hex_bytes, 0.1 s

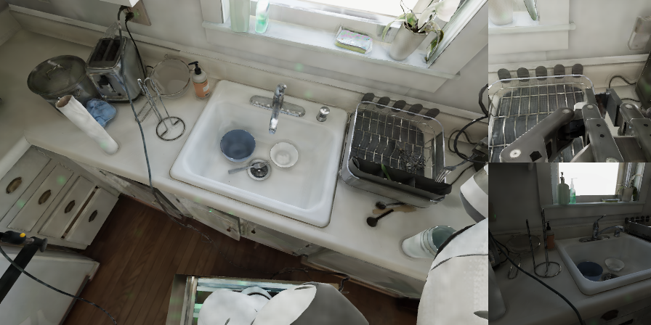R 583 450 282, 40 44 80, 90 -1 -44, 18. Camera 815, 0 89 45, 100 0 0

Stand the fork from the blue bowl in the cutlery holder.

7FE8037FC800800800FFF
